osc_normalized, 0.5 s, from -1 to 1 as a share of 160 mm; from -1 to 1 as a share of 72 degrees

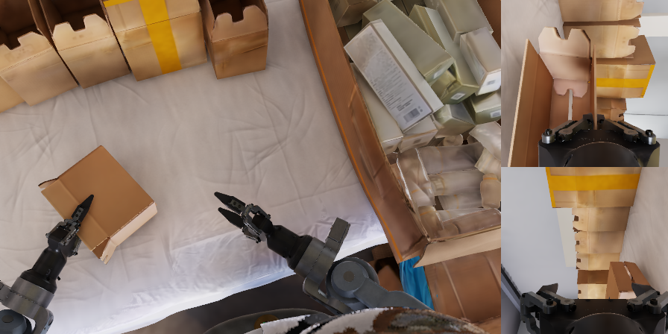R 364 66 165, 67 75 0, -1 0 -100, 103. L 428 317 106, 83 -55 -10, 8 -5 100, 3. Camera 103 46 1071, 33 -6 -94, -17 -99 0

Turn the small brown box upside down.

[0.000, 0.000, 0.000, 0.000, 0.000, 0.000, -1.00, 0.005, -0.089, 0.133, 0.000, -0.001, -0.006, 1.00]
